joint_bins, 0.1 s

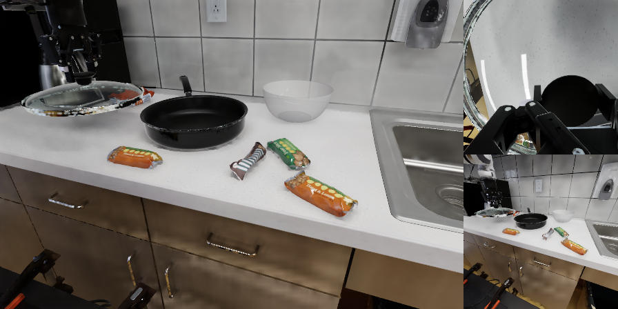R joints 15 10 9 -112 -1 121 118, 535 239 152, -3 0 -100, 100 -9 -3, 59. Camera 9 -336 293, 83 30 -47, 33 -94 -2

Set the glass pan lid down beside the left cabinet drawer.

130 131 129 126 127 132 131 53
